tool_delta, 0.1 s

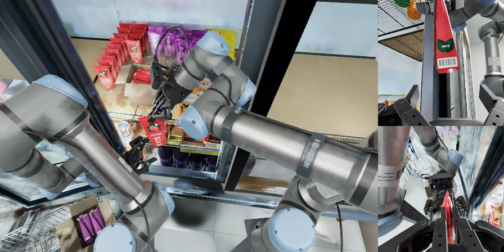R -128 596 439, -63 76 -18, -17 9 98, 11. L -143 762 423, 85 -49 20, 23 0 -97, 87. Camera 928, -1 83 56, 100 2 0

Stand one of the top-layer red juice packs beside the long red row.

R507509501498501501489 L500500500500500500501
